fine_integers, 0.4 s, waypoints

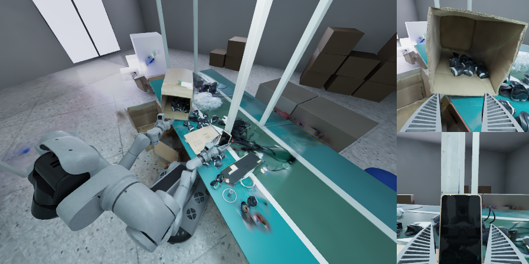R 651 -221 101, 95 -30 2, -30 -95 0, 96. L 591 266 151, 84 39 -37, 42 -91 0, 77. Camera -2 -358 871, 59 33 -73, 50 -87 1
65124,-22113,10114,20319,-3141,20804,9643,59091,26552,15056,-23626,-5183,-15919,7718

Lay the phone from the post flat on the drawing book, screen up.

65111,-21957,9886,20333,-3126,20790,8148,59098,26528,15060,-23642,-5187,-15922,7872
